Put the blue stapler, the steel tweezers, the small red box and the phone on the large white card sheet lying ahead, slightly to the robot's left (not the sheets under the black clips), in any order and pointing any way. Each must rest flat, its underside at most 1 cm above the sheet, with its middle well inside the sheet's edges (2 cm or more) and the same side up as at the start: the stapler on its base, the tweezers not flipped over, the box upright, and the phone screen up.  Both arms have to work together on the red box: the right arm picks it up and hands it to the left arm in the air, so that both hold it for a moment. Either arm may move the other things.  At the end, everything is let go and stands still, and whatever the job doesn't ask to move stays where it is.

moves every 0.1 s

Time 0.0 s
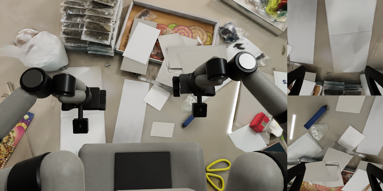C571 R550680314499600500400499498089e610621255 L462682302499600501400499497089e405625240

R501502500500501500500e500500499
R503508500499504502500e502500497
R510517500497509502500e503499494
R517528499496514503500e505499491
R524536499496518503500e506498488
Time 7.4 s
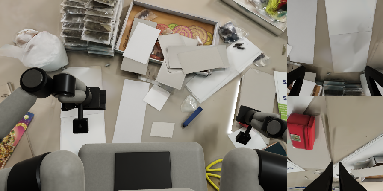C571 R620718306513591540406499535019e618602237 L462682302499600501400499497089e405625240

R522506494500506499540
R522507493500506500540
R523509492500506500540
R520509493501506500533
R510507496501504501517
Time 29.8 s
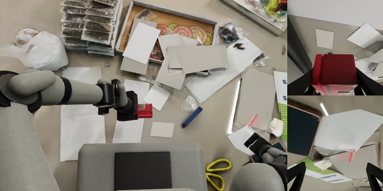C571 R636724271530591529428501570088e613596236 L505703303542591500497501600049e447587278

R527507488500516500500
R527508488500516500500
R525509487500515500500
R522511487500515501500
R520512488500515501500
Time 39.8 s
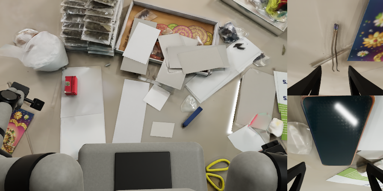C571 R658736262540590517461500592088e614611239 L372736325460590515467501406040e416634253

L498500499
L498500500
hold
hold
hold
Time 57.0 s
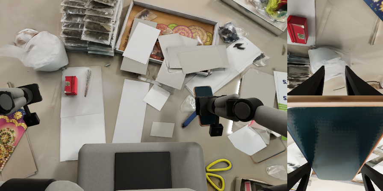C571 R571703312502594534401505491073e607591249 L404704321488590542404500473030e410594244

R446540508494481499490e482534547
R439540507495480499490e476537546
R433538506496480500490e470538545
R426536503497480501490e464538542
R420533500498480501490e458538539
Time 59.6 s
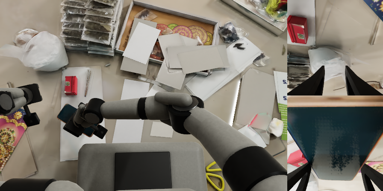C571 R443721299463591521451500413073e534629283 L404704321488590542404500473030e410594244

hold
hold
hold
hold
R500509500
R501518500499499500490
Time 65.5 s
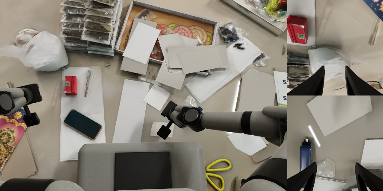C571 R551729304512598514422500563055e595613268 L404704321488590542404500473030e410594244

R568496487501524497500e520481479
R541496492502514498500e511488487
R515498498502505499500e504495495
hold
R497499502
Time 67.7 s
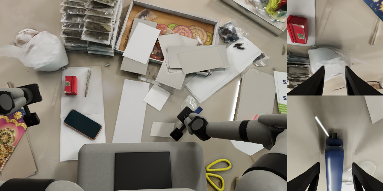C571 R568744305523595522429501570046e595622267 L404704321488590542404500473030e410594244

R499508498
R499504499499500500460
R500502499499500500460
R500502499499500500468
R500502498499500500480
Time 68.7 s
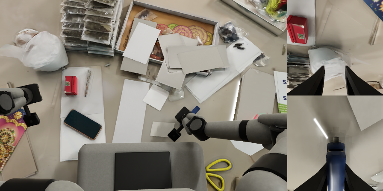C571 R564742304521595522428500569020e594620268 L404704321488590542404500473030e410594244

R481462515501492498490
R468461522501488499490
R460464523501485500490
R455466522501484500490
R456467520501484499490
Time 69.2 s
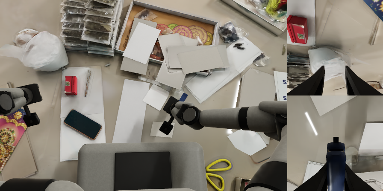C571 R547725313516595526414500551020e591610272 L404704321488590542404500473030e410594244

R458467520501484499490
R459467520501484500490
R467473518501484500490
R476479514501485499490
R489490507501491499490
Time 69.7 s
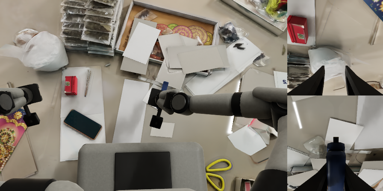C571 R530714319508595529404500526020e585603277 L404704321488590542404500473030e410594244

R499495505
R502498503
R502498502
R502498503
R502498503
R502498502
R501499501
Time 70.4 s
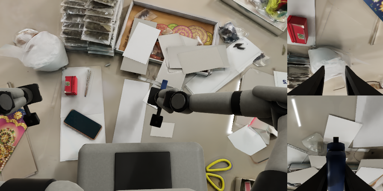C571 R530713320508595530403500525020e584603277 L404704321488590542404500473030e410594244

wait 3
R495501502e498503502
R482507508501496500490e492513506
R462514516503490501490e483527512
R441522515503487502490e473541514
R426527513503486502490e465552513
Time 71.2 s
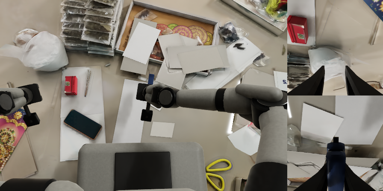C571 R514718329503593538401498512020e576614281 L404704321488590542404500473030e410594244

R416528511503487503490e456559509
R413528506503489503490e450560503
R415527499501492502490e445558495
R421526491499496501490e443553488
R430526484496499501490e443545483
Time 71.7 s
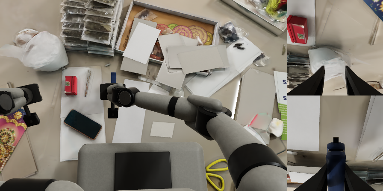C571 R476729334496590543400497498020e552640280 L404704321488590542404500473030e410594244

R441526476493500500490e446535481
R454524471492500498490e452525481
R463519469491500498490e461517483
R472514473492501499490e470511486
R482508481495501499490e481506491
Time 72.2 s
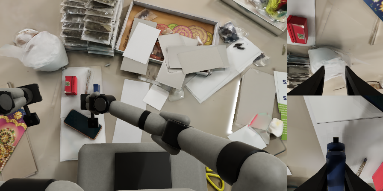C571 R459739324499594533400500499020e533650273 L404704321488590542404500473030e410594244

R491504489e492502496
R497501495
hold
hold
hold
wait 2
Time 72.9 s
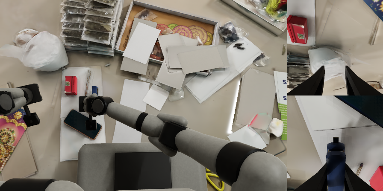C571 R458740322500595532400501499020e531650272 L404704321488590542404500473030e410594244

hold
R499505499
R499510499499500501490
R498511499
R496509498
R494504499
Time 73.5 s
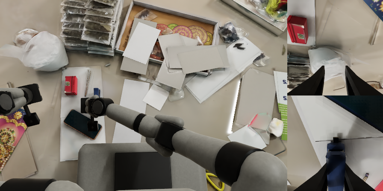C571 R459745321502595530400502499020e528650271 L404704321488590542404500473030e410594244

R494502500
R495500501500500501519
R496500500500500501519
R497500500500500501516
R497500500
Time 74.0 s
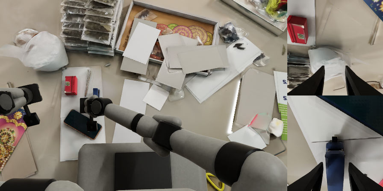C571 R458745321502595530400502500036e526649271 L404704321488590542404500473030e410594244

R498500500
R497500500
hold
R499489500
R500478500
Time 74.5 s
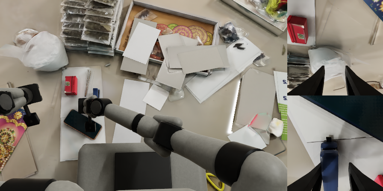C571 R456742320499596529400499499036e529650272 L404704321488590542404500473030e410594244

R505462503
R511453505
R528456502
R542462500
R558472499501500497500
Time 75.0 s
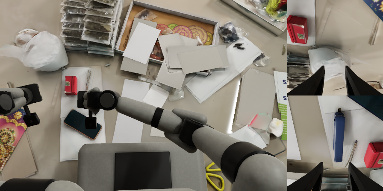C571 R463719320496595530400496499036e548650274 L404704321488590542404500473030e410594244

R561475499500500496500
R560474498500500496500
R557472498
R556472500
R555473500
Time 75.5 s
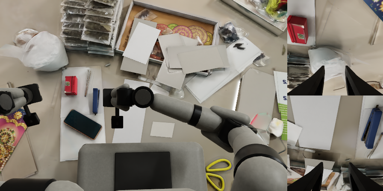C571 R488705318497596529400498498036e574644273 L404704321488590542404500473030e410594244

R545479500e539468498
R535484500e529469500
R519491502
R506496502
R501499500
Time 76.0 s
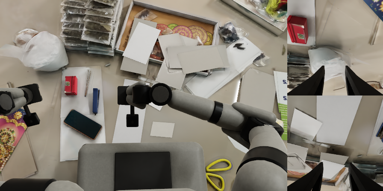C571 R500700318501595530400501499036e585635273 L404704321488590542404500473030e410594244

hold
hold
hold
hold
hold
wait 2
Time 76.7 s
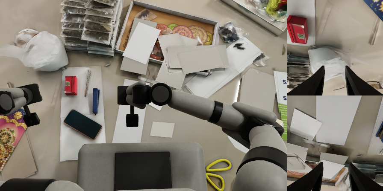C571 R500699318501595530400501499036e585635273 L404704321488590542404500473030e410594244

hold
hold
hold
hold
hold
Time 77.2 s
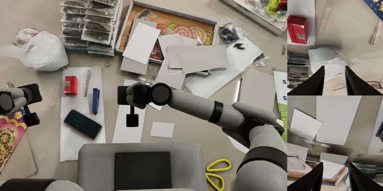C571 R500699318501595530400501499036e585635273 L404704321488590542404500473030e410594244

done
